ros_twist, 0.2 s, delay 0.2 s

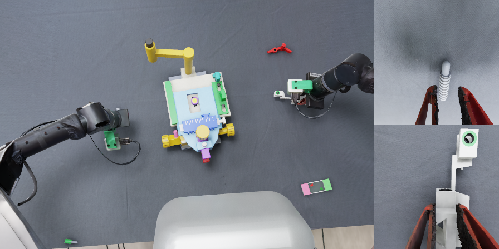R 477 -348 60, 3 26 -96, 98 -18 -2, 18. L 478 242 37, 26 -4 -96, -1 100 -4, 24. Camera 169 47 1035, 26 -3 -97, -10 -99 0

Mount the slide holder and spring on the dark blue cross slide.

right_twist: {linear: {x: 0.000, y: 0.000, z: 0.000}, angular: {x: 0.00, y: 0.00, z: 0.00}}
right_gripper: {position: 0.000}
left_twist: {linear: {x: 0.004, y: 0.000, z: -0.018}, angular: {x: 0.00, y: 0.00, z: 0.00}}
left_gripper: {position: 0.022}
